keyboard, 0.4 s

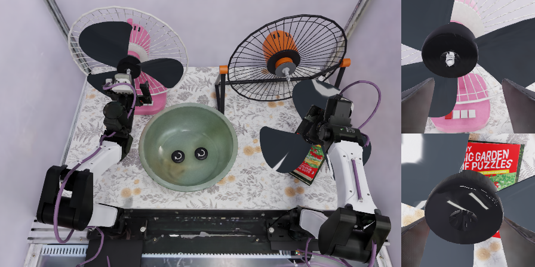R 385 789 455, 24 76 61, 86 12 -49, 84. L -236 689 609, 5 -15 99, 100 1 -5, 87. Camera 966, -1 86 51, 100 1 0

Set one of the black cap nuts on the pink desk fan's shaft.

R> a23 r27 w30 i20 q3 l3 x41 L> d55 f34 s24 k19 e8 j7 x8
